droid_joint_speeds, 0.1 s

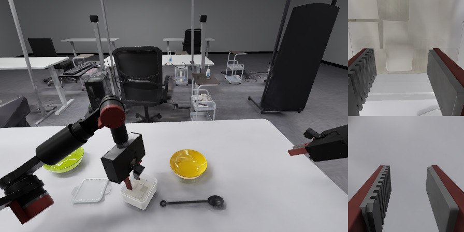R joints 153 -58 -79 -93 54 125 -21, 521 -401 164, 54 37 -76, 57 -82 0, 26. L joints -149 -93 144 -84 -55 115 45, 485 147 54, -4 -8 -100, -92 40 1, 36. Torso joints 397. Base. Camera 100 2 541, 86 0 -50, 0 -100 0

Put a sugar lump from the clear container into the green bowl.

[0.00, 0.00, 0.00, 0.00, 0.00, 0.00, 0.00, 0.64, 0.02, 0.01, 0.01, 0.00, 0.02, -0.02, 0.01, 0.49, 0.000, 0.000, 0.000, 0.00]
